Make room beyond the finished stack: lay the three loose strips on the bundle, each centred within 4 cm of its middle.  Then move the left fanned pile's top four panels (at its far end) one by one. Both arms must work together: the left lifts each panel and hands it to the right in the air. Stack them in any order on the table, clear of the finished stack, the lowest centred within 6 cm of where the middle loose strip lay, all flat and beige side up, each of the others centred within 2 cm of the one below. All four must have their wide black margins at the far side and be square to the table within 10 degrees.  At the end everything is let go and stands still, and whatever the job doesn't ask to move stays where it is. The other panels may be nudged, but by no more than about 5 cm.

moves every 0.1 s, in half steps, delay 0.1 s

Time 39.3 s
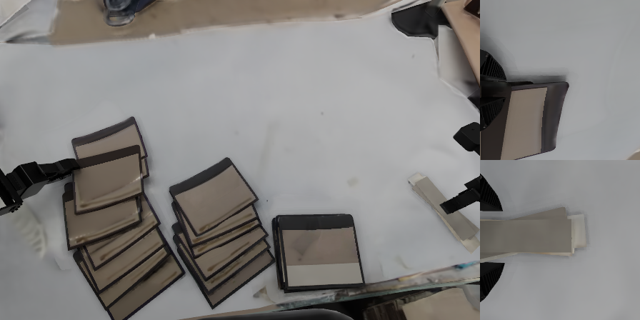C563 R633672306500600500590501544058e619546255 L387675336536568564573437526018e386623224

L492506497498498502483
L496496498502498494484
L498488498505500484490
L500480498506500478490
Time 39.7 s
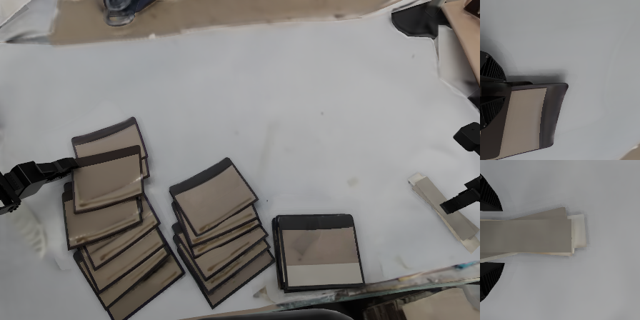C563 R633672306500600500590501544058e619546255 L387674336538565565571434525016e386623224

L502474498506498478487
L504470500508498477488
L504472500508500477490
L502474500508500477492e494486505
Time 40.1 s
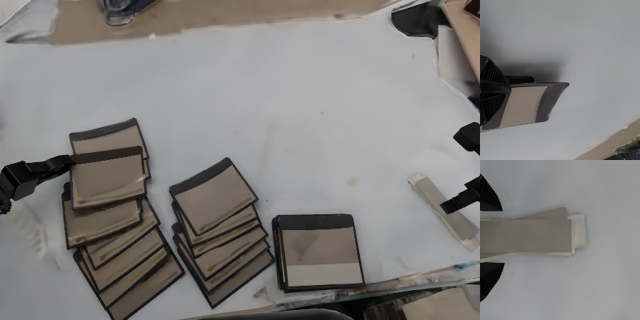C563 R633672306500600500590501544058e619546255 L388668336548554569559422521008e386622225

L504472502508500477493e494486505
L502474502506498478495
L502472502508498477500
L504470502508500477500
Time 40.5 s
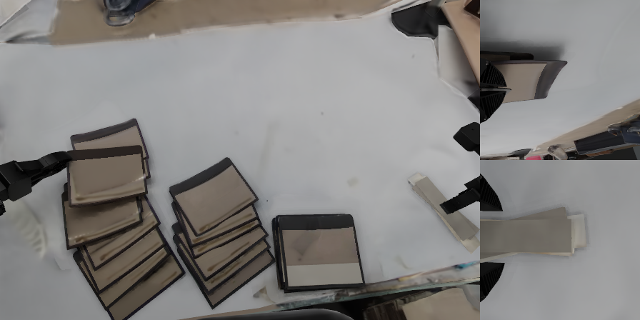C563 R633672306500600500590501544058e619546255 L389662336556541572544412516004e385620226

L504472502508500477500
L520468506508500477500
L532468507508500477500
L554474507506500482499
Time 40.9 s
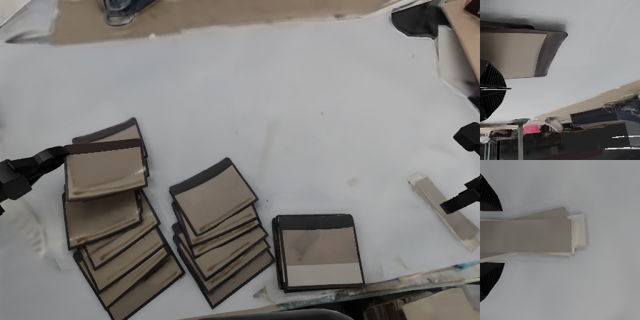C563 R633672306500600500590501544058e619546255 L392655337562527574529405510002e386621227

L566486506503500488499e509530469
L572488506503502492499e509530467
L572498504500502496499
L574490508
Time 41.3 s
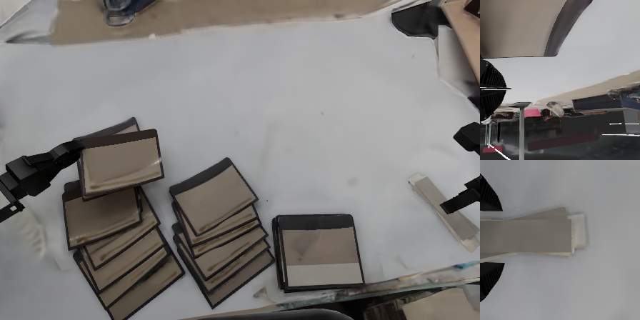C563 R633672306500600500590501544058e619546255 L404652339564520574521403508002e388626223

L576492506502502496499
L550492502
L548492504500500496499
L557488509
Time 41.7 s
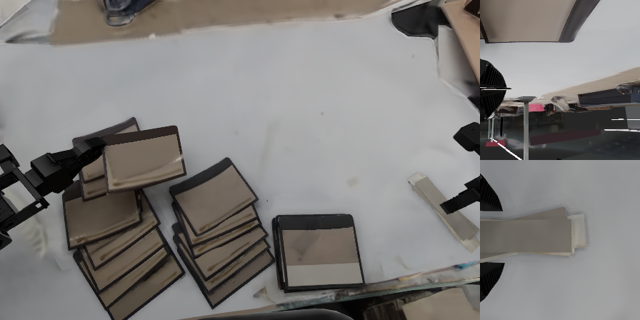C563 R633672306500600500590501544058e619546255 L416650340565518574519402507002e391632219

L578488507502502494499
L550492504
L548492506
L559490509500500498499
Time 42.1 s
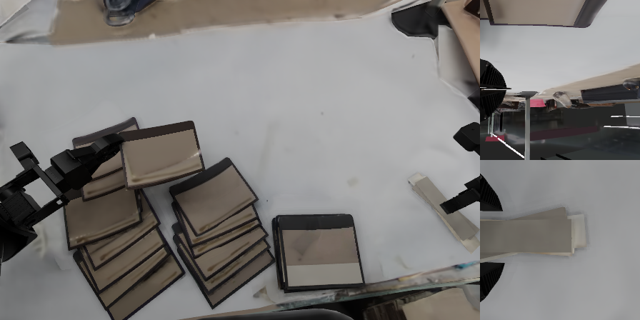C563 R633672306500600500590501544058e619546255 L428649342565516574517402506002e395637218

L580486507502502494499
L552492504
L550492504
L557490509500500498499
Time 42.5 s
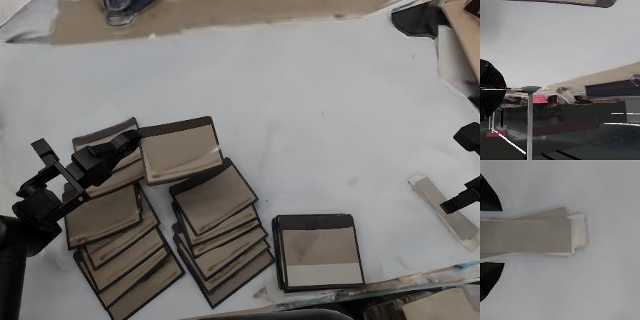C563 R633672306500600500590501544058e619546255 L439647344565514574514401506002e400642218

L580488507502502494499
L552494504
L550492504
L557490509500500498499
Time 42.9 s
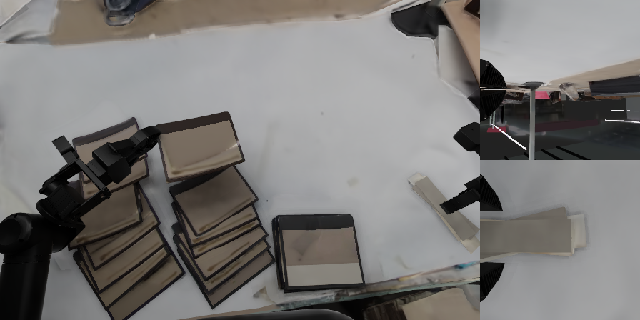C563 R633672306500600500590501544058e619546255 L451645345566512574512401505002e405646219

L578486507502502494499e549530512
L550490506e535522509
L544488506
L543492510500500498499
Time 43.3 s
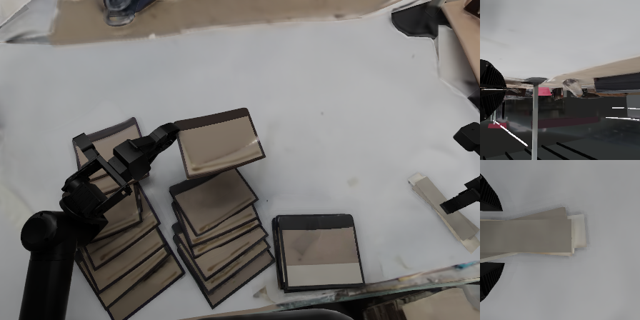C563 R633672306500600500590501544058e619546255 L462643346566510574510401504002e412650220

L554488505
L540490507
L532490505502500498499
L526492504
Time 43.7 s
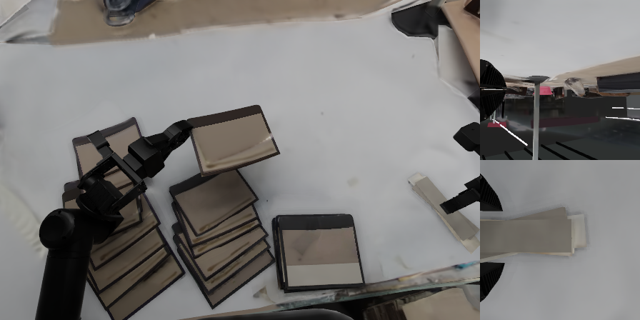C563 R633672306500600500590501544058e619546255 L471642347567509574509400504002e416652222

L520494504
L518494504
L516494503
L516494503
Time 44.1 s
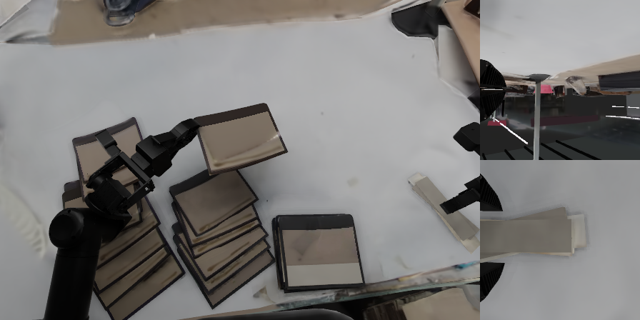C563 R633672306500600500590501544058e619546255 L475642348567508574508400504002e419653222

L516494503502500498499
L514494503
L506494502
L502496502
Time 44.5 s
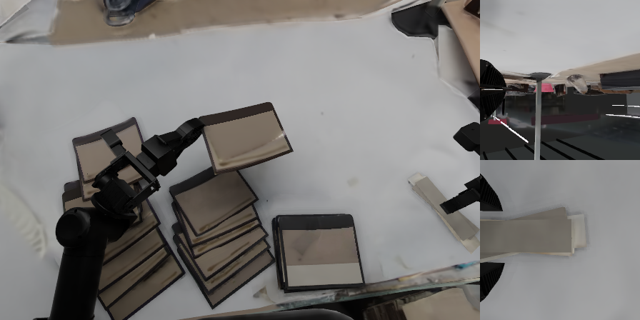C563 R633672306500600500590501544058e619546255 L477642348567508574507400504002e420653223

L500496502
L500496502
L500496502
L500496502
L500496502
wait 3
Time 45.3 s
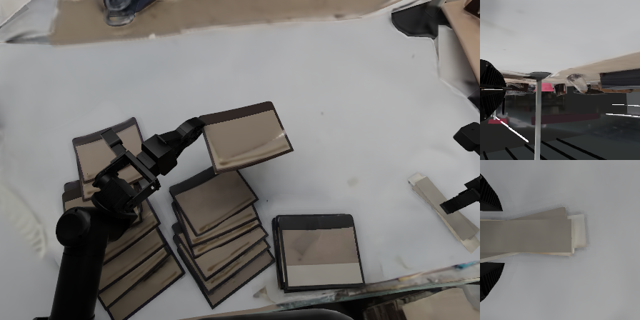C563 R633672306500600500590501544058e619546255 L477641348567507574507400503002e420653223

hold
R498500500502502502500e502500496
R488502497503506508500e509502485
R473504492507514517500e518504471
R453506488510522527500e528510458
R439506491513528533500e535516447
